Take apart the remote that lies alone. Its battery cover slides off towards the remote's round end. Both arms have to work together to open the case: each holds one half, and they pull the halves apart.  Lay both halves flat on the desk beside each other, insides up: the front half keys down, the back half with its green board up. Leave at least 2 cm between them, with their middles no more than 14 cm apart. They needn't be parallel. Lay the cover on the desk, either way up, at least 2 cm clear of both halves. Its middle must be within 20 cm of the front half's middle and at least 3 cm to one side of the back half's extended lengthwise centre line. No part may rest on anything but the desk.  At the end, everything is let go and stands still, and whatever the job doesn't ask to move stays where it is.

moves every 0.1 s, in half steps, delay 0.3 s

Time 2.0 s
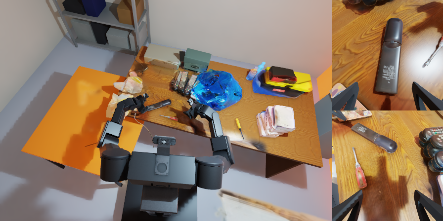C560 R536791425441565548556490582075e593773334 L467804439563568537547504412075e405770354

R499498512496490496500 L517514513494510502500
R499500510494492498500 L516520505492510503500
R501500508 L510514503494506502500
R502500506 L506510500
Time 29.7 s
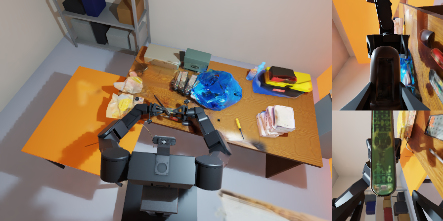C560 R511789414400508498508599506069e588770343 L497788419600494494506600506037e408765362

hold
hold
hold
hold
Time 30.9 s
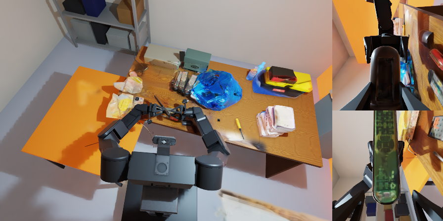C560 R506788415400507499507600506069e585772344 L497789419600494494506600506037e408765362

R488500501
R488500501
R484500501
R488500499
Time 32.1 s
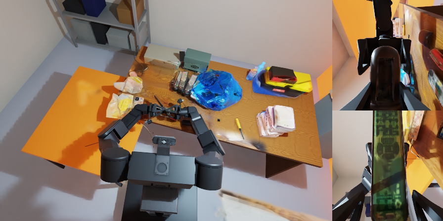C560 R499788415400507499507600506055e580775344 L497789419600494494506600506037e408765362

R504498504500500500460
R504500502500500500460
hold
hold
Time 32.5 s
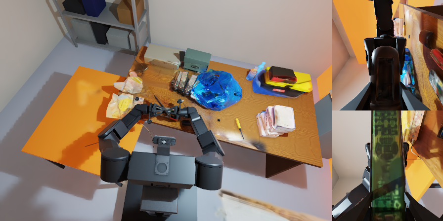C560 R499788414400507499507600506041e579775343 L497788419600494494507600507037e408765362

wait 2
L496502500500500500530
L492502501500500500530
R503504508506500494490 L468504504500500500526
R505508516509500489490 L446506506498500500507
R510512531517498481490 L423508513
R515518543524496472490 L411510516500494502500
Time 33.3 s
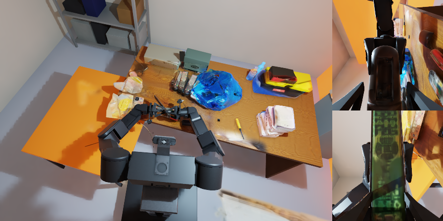C560 R499788414400508499507599508041e579775345 L496788418599493491507599507065e407765362

R517518547526496470490 L413502514500494502500
R517522545524498472490 L421494512
R517524543524498472490 L420486510
R517526543522498470490 L422480509
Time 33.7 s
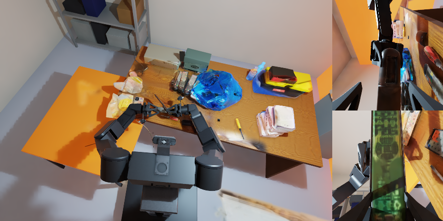C560 R501791421403524499523594525041e579770350 L483788420599493492508600506066e402763360

R517522545524498472490 L424476509
R517518545526498472490 L424474509
R513522543524498472490 L453482509e472470502
R511520541524496472490 L479490510e487476509
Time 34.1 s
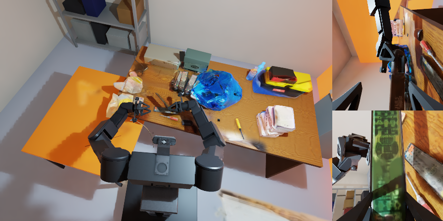C560 R505796428410543503540581543041e579764356 L468786421600493493507600506066e395760358

R509518543522496472490
R507516544524496472490 L496494506
R507522544526496472490 L497492508
R509526541524494474490 L496492506
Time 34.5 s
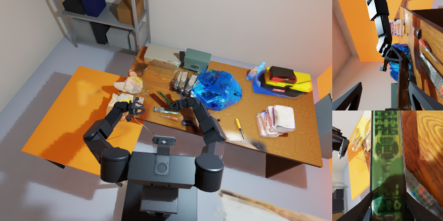C560 R510801436420559510553562557041e578758362 L463784420600493493507600505066e391757357

R509530541522496472490 L496494506
R509530543524498472490 L498498504e497486508
R509528541524496472490 Le497484510
R509528539524494472490 L496504500
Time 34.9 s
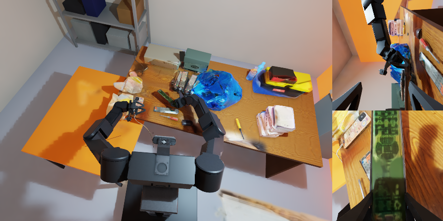C560 R513806445433571520562538569041e575752368 L463783421600493493507600506066e391756358

R502514526515496485490 L492500501
R501512520509498487490 L496502498
R506516524513498485490
R502516524513498485490
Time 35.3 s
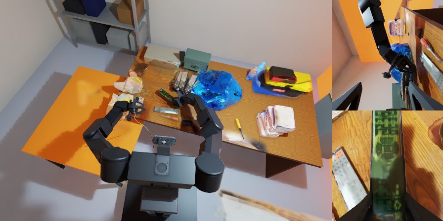C560 R515811452444578530564517575041e571747372 L463783421600493493507600506066e391755359

R497506516509498489490
R497506512506498494490 Le499488508
R497508512506498496490 Le497486510
R497510512506500494490
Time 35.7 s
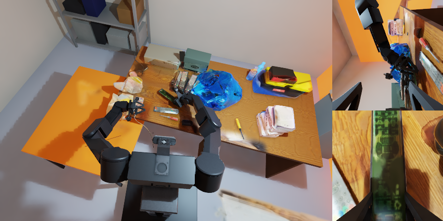C560 R517815455451580535564506576041e568745374 L462784421600494493507600506066e391754359

R497508510506498494490 L500496502
R496506506504498496490
R499506508
R497506508
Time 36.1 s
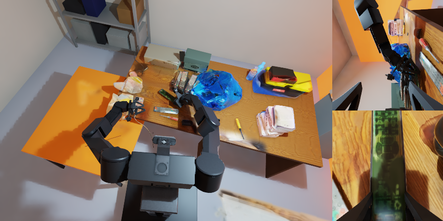C560 R517817456452579538564502577041e566745375 L462784421600494493507600506066e390753359

R496504506
R496504502
R498504500
R498504500
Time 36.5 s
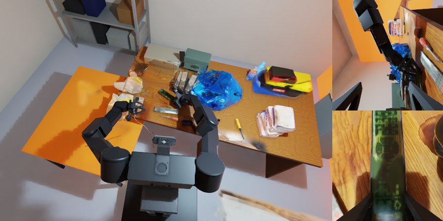C560 R517818457453579538564501577041e564744376 L462783421600494493507600506066e390753360

R498504500
R498504500
R496504500
R498504498
R498504498
hold
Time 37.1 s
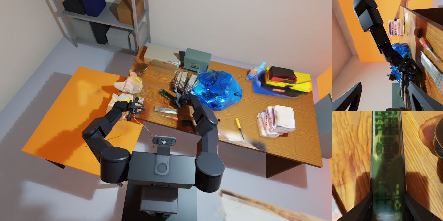C560 R517818457453580538564500577041e563744376 L462783421600494493507600506066e390752360

hold
R500498498500500498525
R502496498500500498525
R507478491502500500522
R513462485502500502505
R527442480502498506500
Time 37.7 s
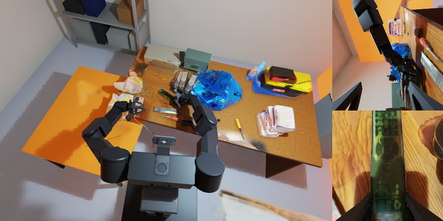C560 R517818458455580539564499577060e565744376 L462783421600493493507600506066e390752360

R537430479
R533412480504498506500
R524404474504498506500
R526402474504498504500
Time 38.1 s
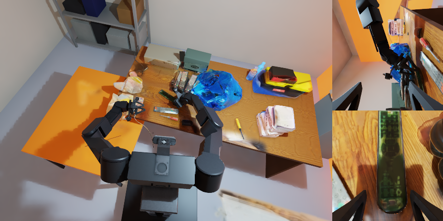C560 R521810454456582538564499577063e574745372 L462783421600493493507600506066e390752360

R526402472504496506500
R521438483504498504500e538502475
R512468495506500502500e519506485
R502494496
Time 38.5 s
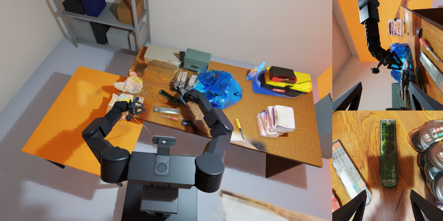C560 R525794449455581537563500577063e586744367 L462783421600493493507600506066e390752360

R501502492
R504500494
R504500494
R504500496
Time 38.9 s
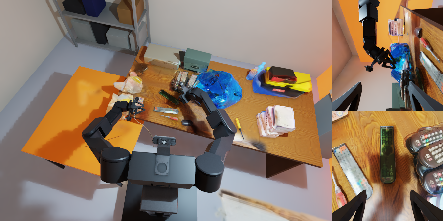C560 R527789449455580539564499577063e589744365 L462783421600493493507600506066e390752360

R508500497
R510498501
R506498502
hold
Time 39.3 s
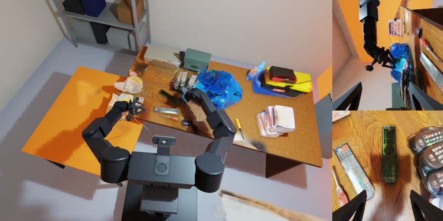C560 R526790449454580538563499578063e589744365 L462783421600493493507600506066e390752360

hold
hold
hold
hold
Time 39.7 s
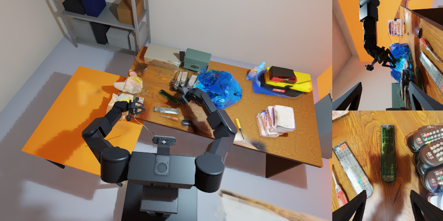C560 R527790449454580539563499577063e590744365 L462783421600493493507600506066e390752360

hold
hold
hold
hold
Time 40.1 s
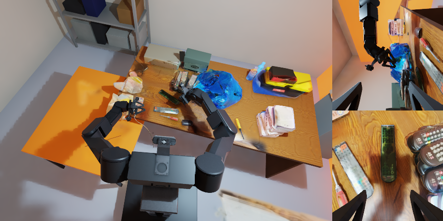C560 R527790449454580539563499577063e590744365 L462783421600493493507600506066e390752360

hold
hold
hold
hold
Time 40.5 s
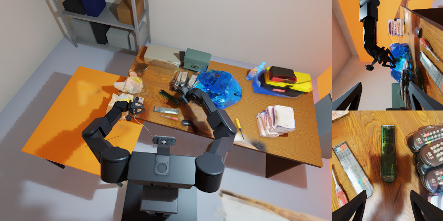C560 R527790449454580539563499577063e590744365 L462783421600493493507600506066e390752360

done
